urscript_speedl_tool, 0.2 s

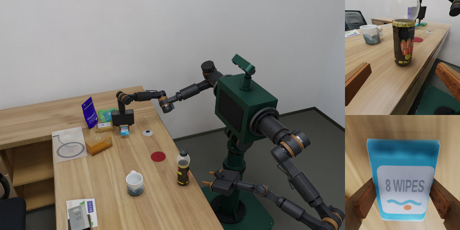R -321 1265 1672, 0 100 5, 99 -1 13, 47. L 186 1190 1158, -81 25 52, 54 -1 84, 72. Base. Head 0 48. Camera 1314, 0 56 83, 100 0 0

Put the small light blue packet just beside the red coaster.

speedl(in_tool([0.003, 0.002, -0.062, 0.00, 0.00, 0.00]), a=5) # right
rq_move(241) # right
speedl(in_tool([0.000, 0.000, 0.000, 0.00, 0.00, 0.00]), a=5) # left
rq_move(0) # left
set_base([0.000, 0.000, 0.00])
set_head([0.00, 0.00])
